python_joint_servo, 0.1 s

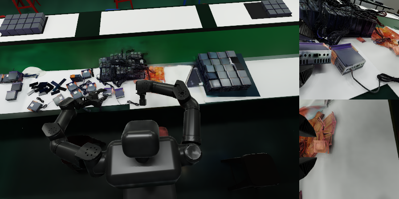R joints 85 -168 -69 -72 31 -12 74, 589 -61 56, 45 -28 -85, 20 96 -21, 38. L joints -64 61 -84 -66 3 -34 -16, 588 289 49, 59 -62 -51, -61 6 -79, 48. Camera -140 -38 1232, 48 -2 -88, -8 -100 -2
right.servo_j([1.482, -2.924, -1.213, -1.260, 0.543, -0.218, 1.292])
right.gripper.move(0.038)
left.servo_j([-1.121, 1.073, -1.461, -1.145, 0.045, -0.594, -0.272])
left.gripper.move(0.048)

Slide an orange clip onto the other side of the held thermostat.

right.servo_j([1.484, -2.925, -1.212, -1.258, 0.544, -0.220, 1.290])
left.servo_j([-1.144, 1.103, -1.470, -1.250, 0.046, -0.478, -0.347])
left.gripper.move(0.051)
